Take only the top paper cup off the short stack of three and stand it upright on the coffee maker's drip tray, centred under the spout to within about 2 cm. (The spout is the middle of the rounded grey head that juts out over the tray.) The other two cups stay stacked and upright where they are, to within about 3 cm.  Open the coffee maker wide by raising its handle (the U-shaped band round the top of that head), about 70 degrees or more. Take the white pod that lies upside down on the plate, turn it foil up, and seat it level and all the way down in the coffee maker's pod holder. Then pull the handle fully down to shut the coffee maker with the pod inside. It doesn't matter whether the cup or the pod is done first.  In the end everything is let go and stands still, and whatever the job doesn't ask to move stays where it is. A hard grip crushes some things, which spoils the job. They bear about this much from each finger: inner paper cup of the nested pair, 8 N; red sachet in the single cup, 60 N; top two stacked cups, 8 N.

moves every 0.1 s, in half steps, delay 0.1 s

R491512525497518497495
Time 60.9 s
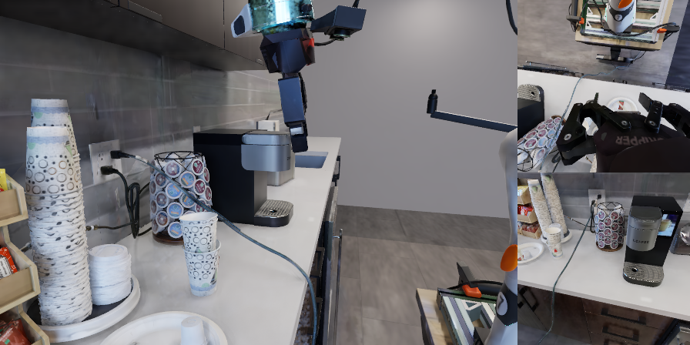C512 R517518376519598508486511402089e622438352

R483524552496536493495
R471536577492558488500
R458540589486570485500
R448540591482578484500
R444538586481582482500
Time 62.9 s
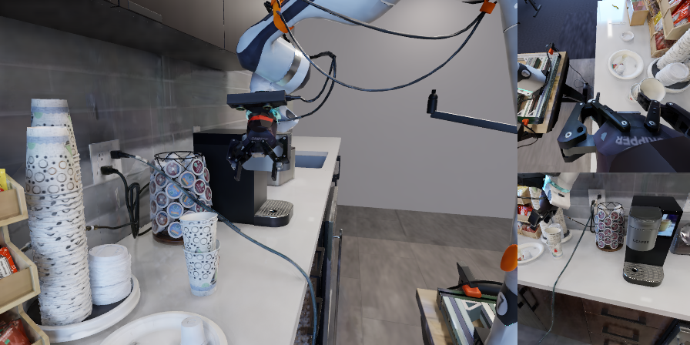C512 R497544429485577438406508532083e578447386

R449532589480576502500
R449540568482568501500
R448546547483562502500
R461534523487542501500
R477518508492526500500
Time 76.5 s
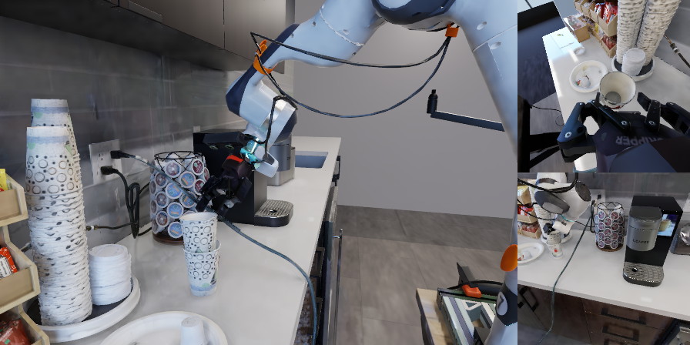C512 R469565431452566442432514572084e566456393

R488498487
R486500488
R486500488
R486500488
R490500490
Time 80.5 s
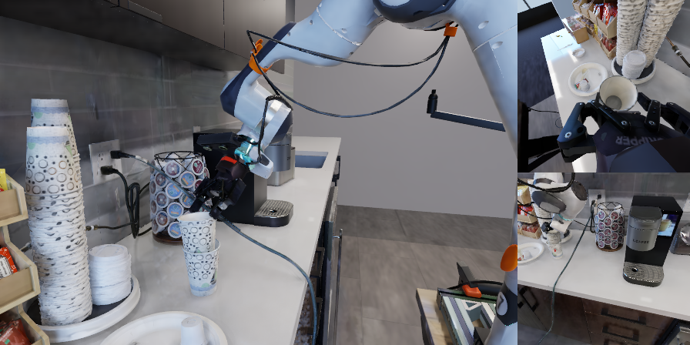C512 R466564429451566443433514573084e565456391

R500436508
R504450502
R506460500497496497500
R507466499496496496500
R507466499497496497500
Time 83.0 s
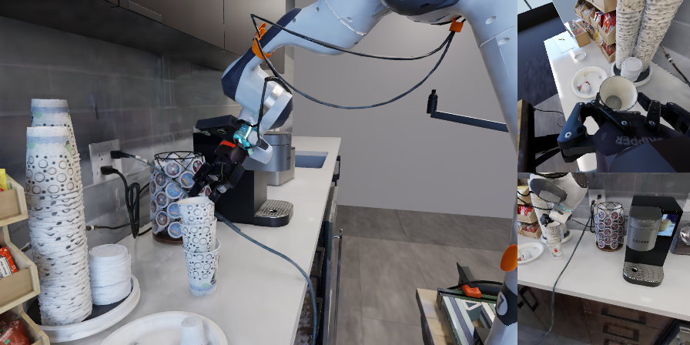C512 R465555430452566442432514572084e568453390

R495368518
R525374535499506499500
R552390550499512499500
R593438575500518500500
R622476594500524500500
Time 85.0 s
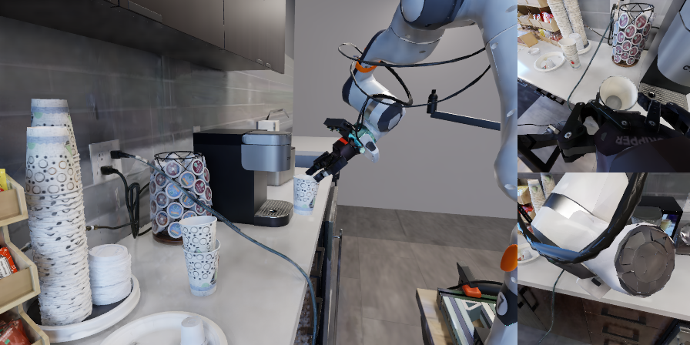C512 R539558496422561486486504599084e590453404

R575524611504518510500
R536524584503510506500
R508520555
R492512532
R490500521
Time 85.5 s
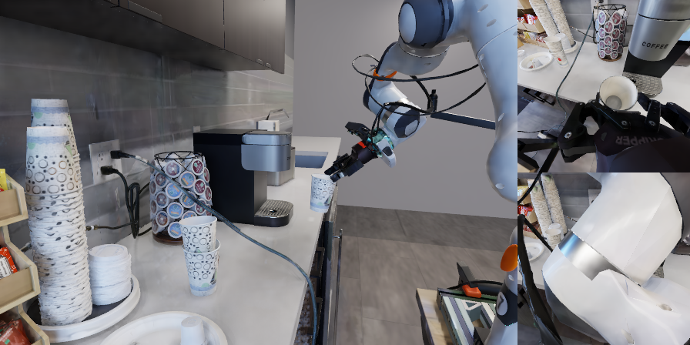C512 R555561511419558497498503600084e593458412

R491494517
R491492514
R494494511
R497500506
hold
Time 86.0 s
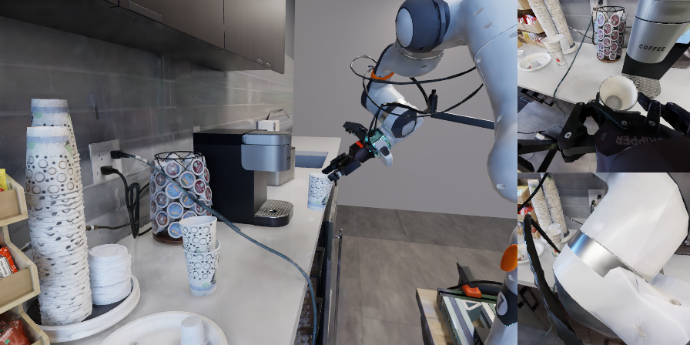C512 R553560513418557497497502600084e592460414

R503504500
hold
hold
hold
hold
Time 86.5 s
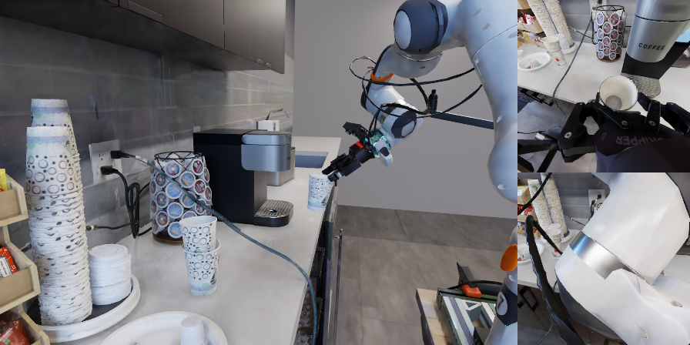C512 R554561513418558497498502600084e591460414

hold
R481506524503510500500
R463512546503520500500
R459518553501524499500
R447526561500526497500
R442530566499530496500
R450526558499526496500
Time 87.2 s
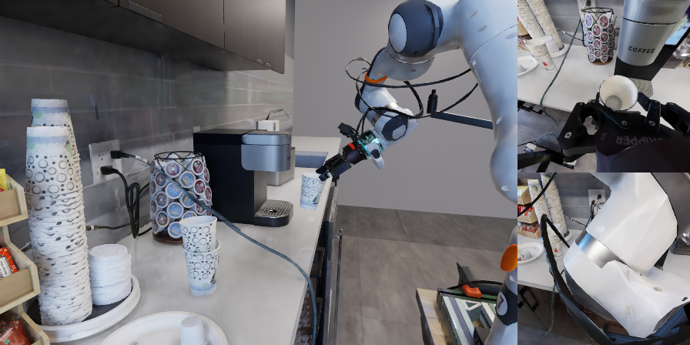C512 R547562520417556507507499600084e589462415

R442524555497524497500
R435520553497522497500
R451514544497518497500
R441514539497516497500
R438512537496514498500
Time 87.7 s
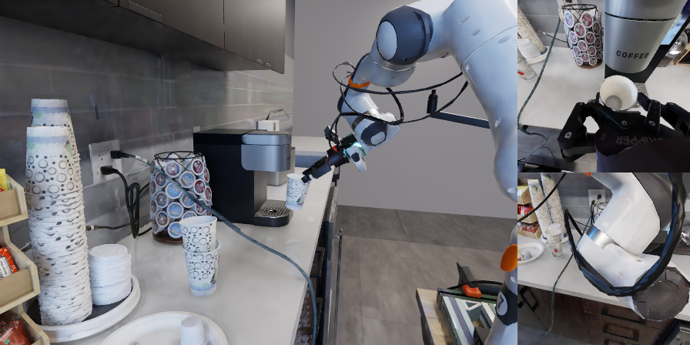C512 R536565528419557516518498598084e584465416

R450510531496512498500
R450510528496510498500
R455510528497510497500
R458510529499510499500
R461508526499510499500
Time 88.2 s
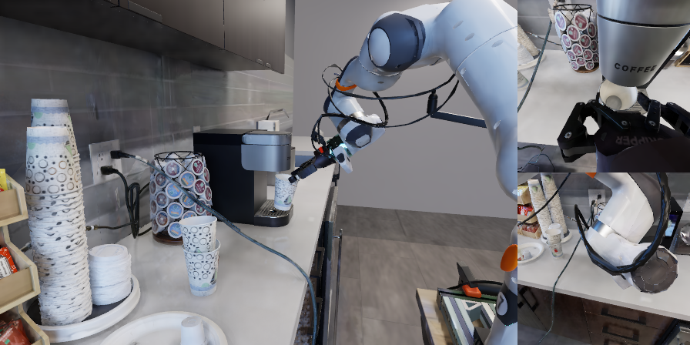C512 R526566532419557518520499598084e580468417

R474508522499510499500
R480510519496510498500
R484510518496510498500
R484510518496510498500
R485512517499508499500
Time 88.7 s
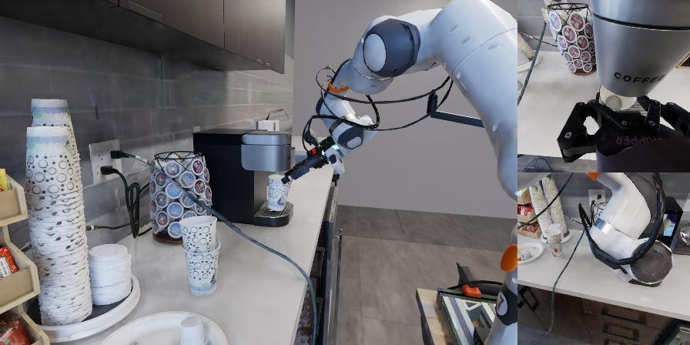C512 R521568533420557519522499598084e578471418

R487514515499508499500
R491518514499508499500
R495518513499508499500
R498514513499508499500
R500508511499506499500
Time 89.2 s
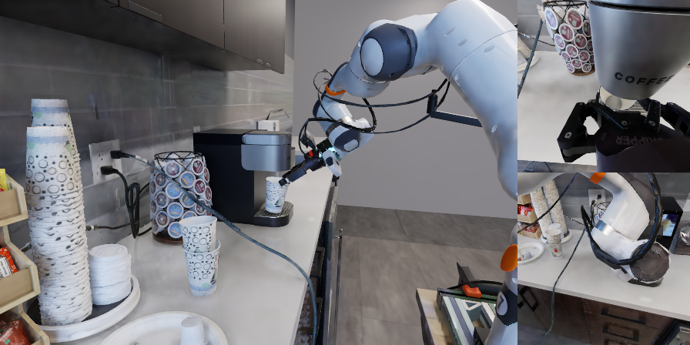C512 R519570534420557519522499597084e577472419

R500504511499506499500
R500502511499506499500
R501500510499506499500
R501500507499506499500
R501500504
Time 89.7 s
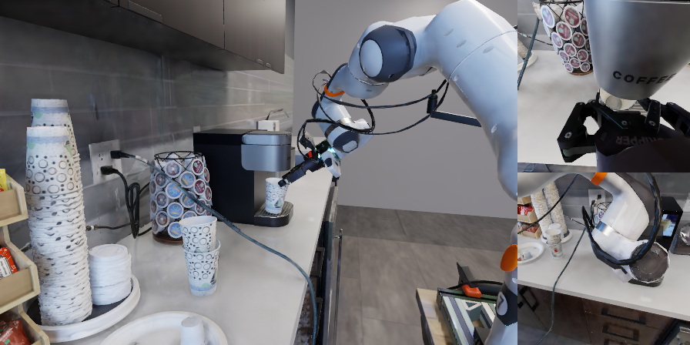C512 R519571535421557520524499597084e576473419

hold
hold
hold
hold
hold
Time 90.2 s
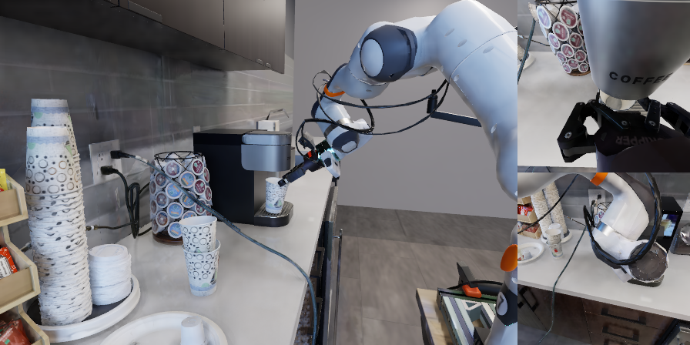C512 R519571536421557521526500597084e577473420

hold
hold
hold
hold
R500500497500498500505
R500500497500500500505
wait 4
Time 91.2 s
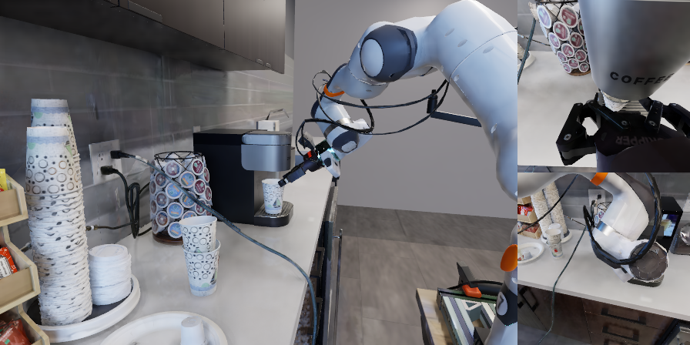C512 R519571536421557521525500597089e577473420

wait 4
R527498491
R551496484
R577492477500500500460
R590486470501498501460
R600474463501494501460
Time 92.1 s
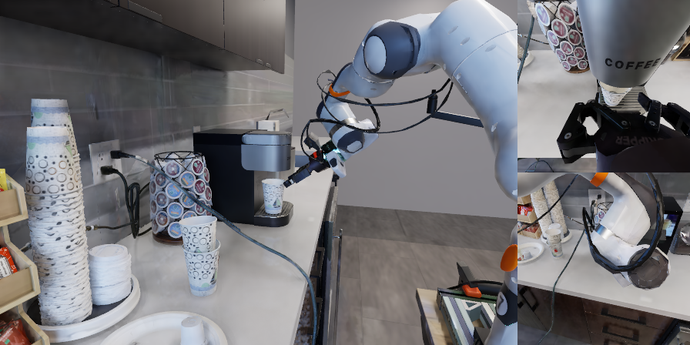C512 R525571535422558523528500596081e579471419

R604462456503494503460
R583434463503494506460
R556410469503494509460
R522384477504492510460
R499370484504494510464
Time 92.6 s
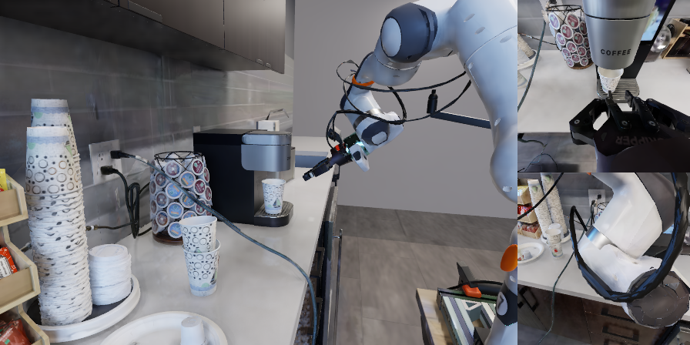C512 R542563532421556523528500596031e586464416

R488364487503496511474
R485364490501496513484
R492406488498496510494
R496450487497496506500
R500486489
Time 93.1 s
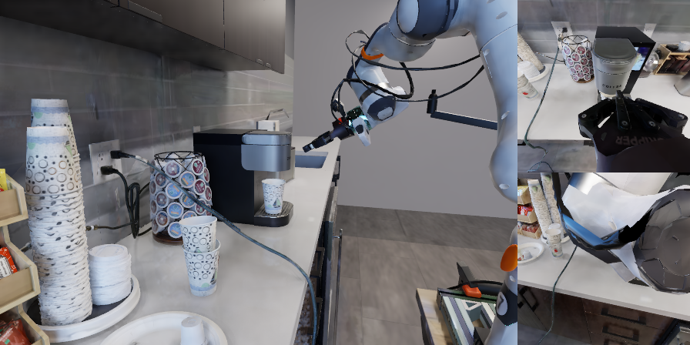C512 R540539533417550524527498596000e590456409

R502504490
R502508490
R502504493
R502504496
hold
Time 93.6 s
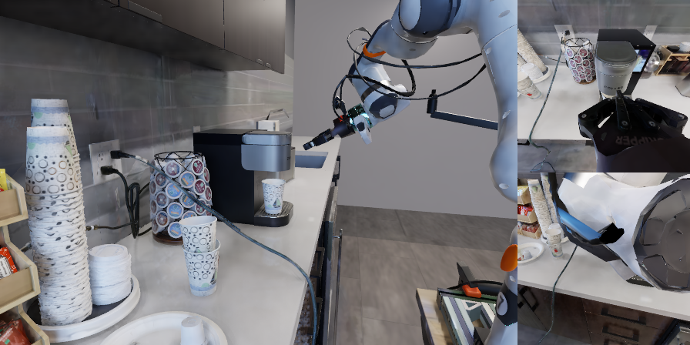C512 R540538531416550523526500597000e591455408

R499504501
R497504503
R498504504
R498502504
R500500506
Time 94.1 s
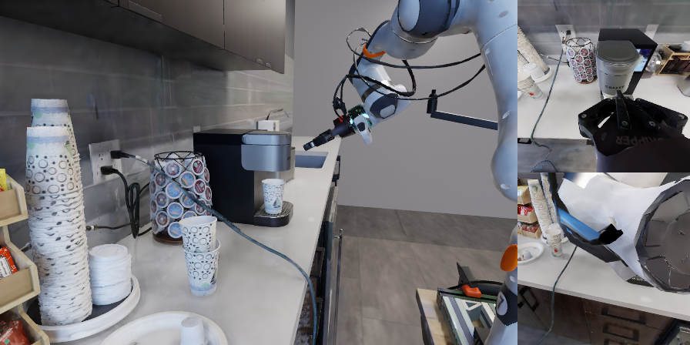C512 R540538531416550522525500597000e590455408

R500498506
R500498506
R500498506
R483498511
R467498515
R451500518
R443500521
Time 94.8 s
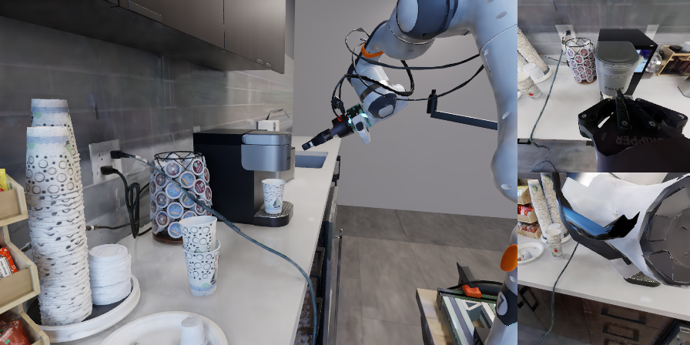C512 R538538531416550521525500597000e590456408

R453502520
R465500522
R477500519
R482496519503506503500
R485486517503506503500
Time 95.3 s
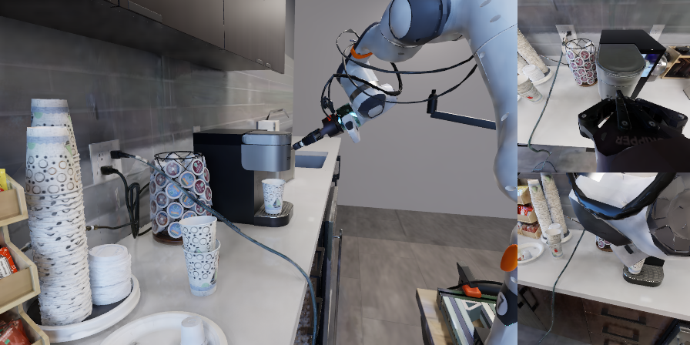C512 R531538532416551519523501597000e587458410

R485474517503506503500
R487468515503506503500
R487466512501506501500
R487466510
R486462508
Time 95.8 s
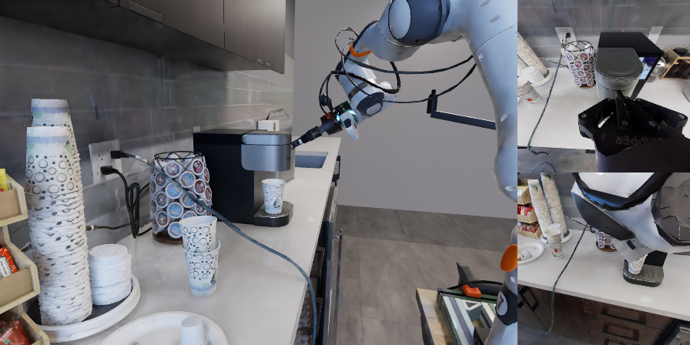C512 R530536534416551520524501597000e587458410

R484456507504504502500
R483452508506504503500
R480446508504504504500
R477440508504504504500
R474434508504504504500
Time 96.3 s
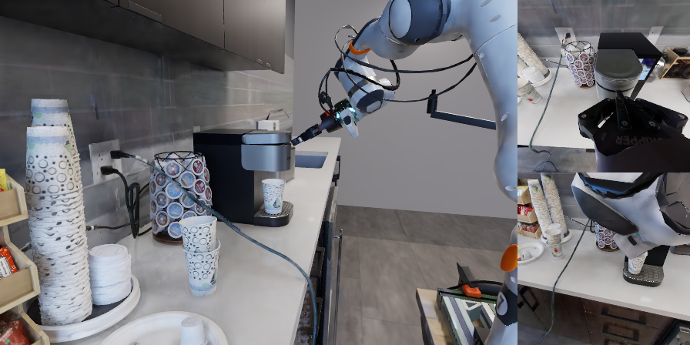C512 R530534534417552519523501597000e587458409

R474432508504504504500
R477420508503504503500
R477410508503504503500
R470392509504504502500
R464382512504504502500
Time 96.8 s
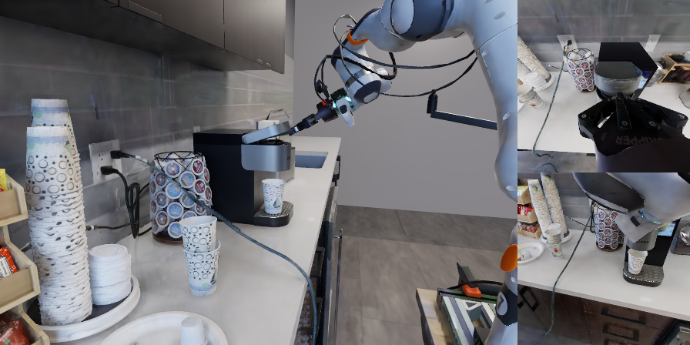C512 R526525535416551520523501597000e587456408

R450376514503504503500
R439376514503504503500
R450406511504504504500
R464436506504504504500
R482462504
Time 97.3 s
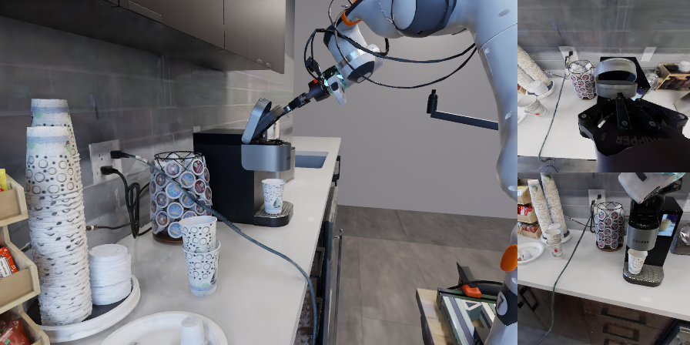C512 R519508537417551520524501597000e586455406

R491476503
R493478501
R493478501
R493478501
R493480501
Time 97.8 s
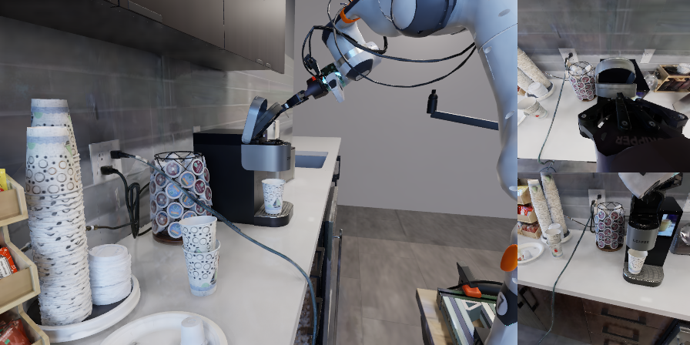C512 R518506538417551521525500597000e586455406

R496486498
R497492497
R499498499
hold
hold
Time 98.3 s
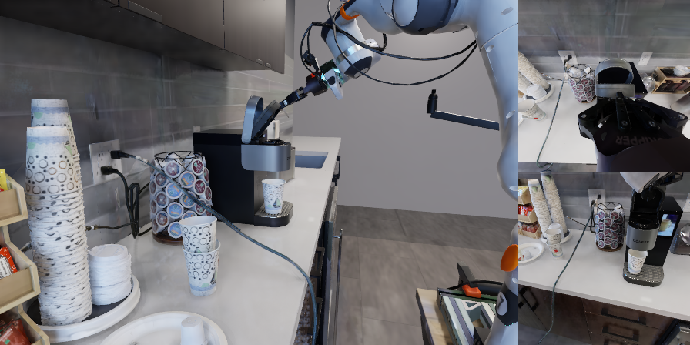C512 R517504538417550523526499597000e586455405

hold
R501504499
R501504499
R501504499
R503504497
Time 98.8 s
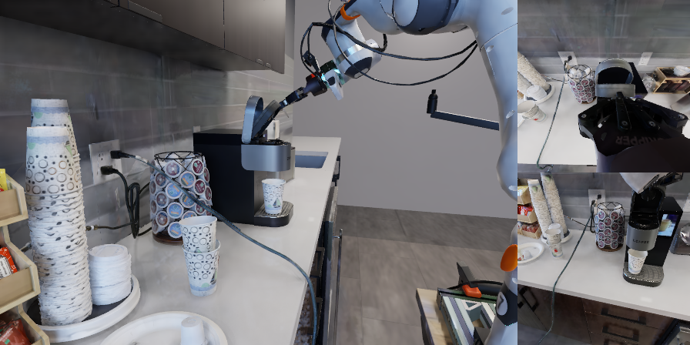C512 R517504538416550523526500597000e586454405

R503504497
R503504497
R536510460497488489540
R570516423496478479540
R566536374494468467540
R550548340494464462540
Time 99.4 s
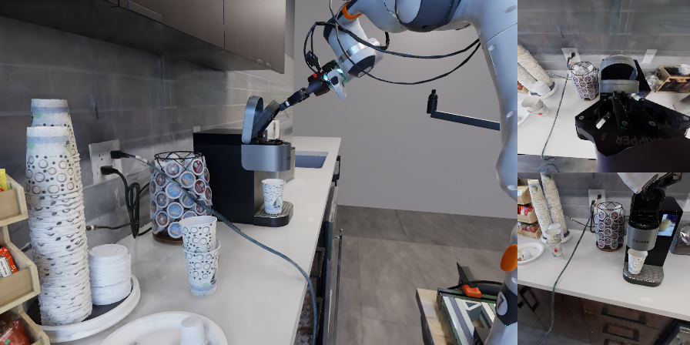C512 R520505533417554518521500598017e587453403

R511562322496460457540
R478574314497456453531
R457582315500454450522
R451584323504454449512
R451584335508456448500
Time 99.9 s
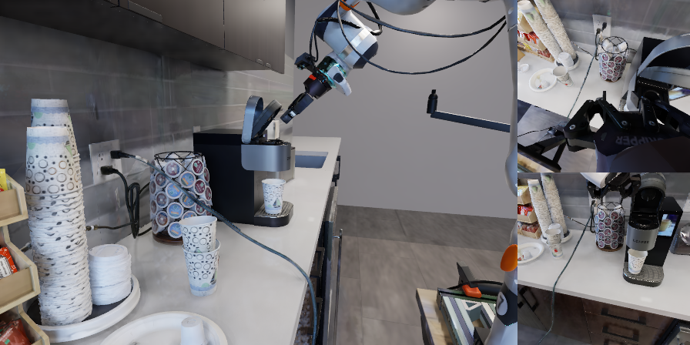C512 R517516502432574496494500600061e590445391

R452582344511458448500
R456580349516458447500
R457578353518456447500
R464578355523456448500
R469576356527456450500
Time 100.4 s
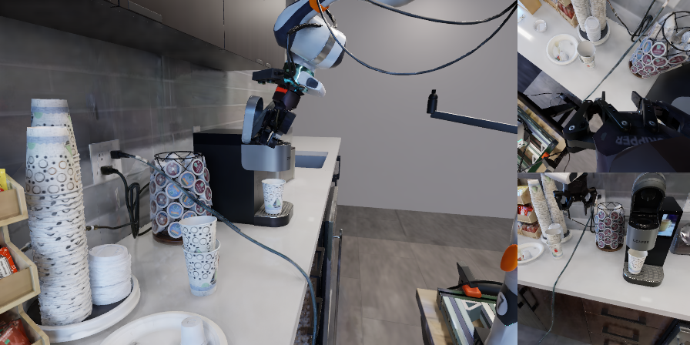C512 R504531470463591484462500593063e589442381

R477576356531456451500
R483574357534454454500
R484572355537454457500
R484570358539454460500
R478568361542454463500
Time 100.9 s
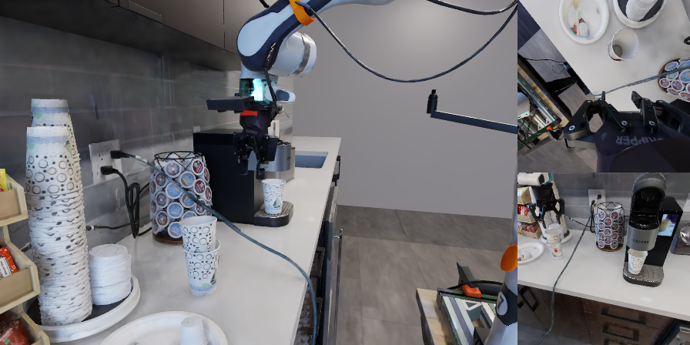C512 R495546439495600495435501576063e587440372

R473566363543454464500
R464564366545454469500
R454564370546454473500
R444568377546456476500
R435574379546458479500
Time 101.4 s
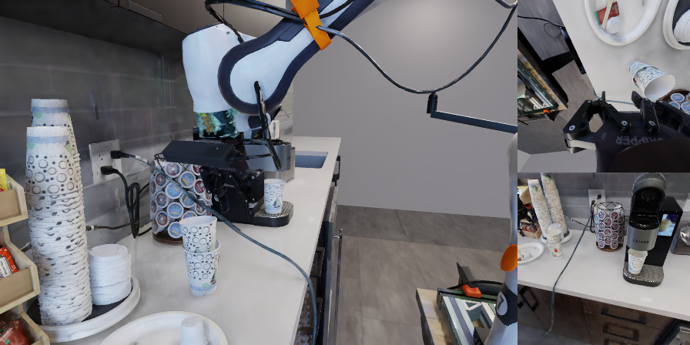C512 R490556410513597519416501554063e584440366

R430582382546460481500
R425584386546462481500
R418592393546464484500
R409600401546466487500
R417612435540472490500
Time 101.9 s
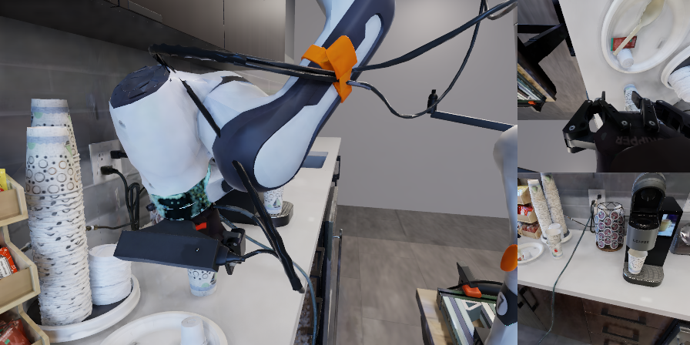C512 R481570382513587548404500527063e570445361

R426622465537476493500
R442592497528486495500
R454556519520494498500
R462520527514498500500
R467496529511500500500
